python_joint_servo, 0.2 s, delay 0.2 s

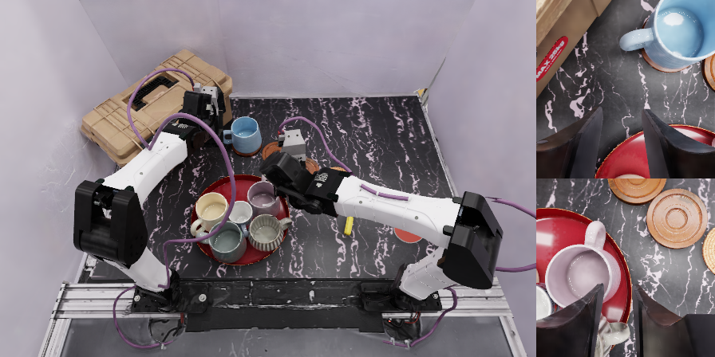R joints 59 90 70 -28 35 38, 275 -4 175, 78 16 -61, 16 -99 -6, 28. L joints -16 94 73 -22 -10 -9, 429 206 163, 73 -3 -69, -4 -100 1, 35. Camera -126 22 852, 51 2 -86, 0 -100 -3
right.servo_j([1.032, 1.578, 1.218, -0.490, 0.615, 0.657])
right.gripper.move(0.028)
left.servo_j([-0.277, 1.649, 1.271, -0.388, -0.166, -0.159])
left.gripper.move(0.035)

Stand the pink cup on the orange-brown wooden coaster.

right.servo_j([1.090, 1.853, 1.595, -0.832, 0.752, 0.999])
right.gripper.move(0.027)
left.servo_j([-0.175, 1.445, 1.010, -0.300, -0.078, -0.065])
left.gripper.move(0.036)
